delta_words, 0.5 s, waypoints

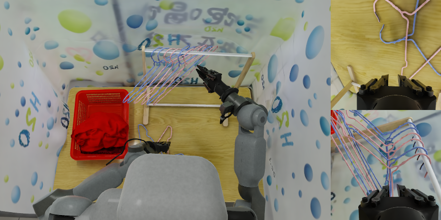R 135 994 594, -58 21 79, 12 -93 34, 20. L 8 1239 345, 42 79 44, -90 41 12, 23. Camera 1352, 0 93 38, 100 0 0

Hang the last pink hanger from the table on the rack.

R open 1 L left 8 down 41 near 10 tipnear 5 tipleft 3 open 1
